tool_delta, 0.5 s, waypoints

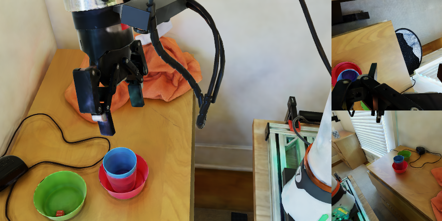R -62 406 355, 16 91 -38, -40 -29 -87, 89. Camera 774, 0 74 68, 100 0 0

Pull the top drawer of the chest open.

R361308528448460542500
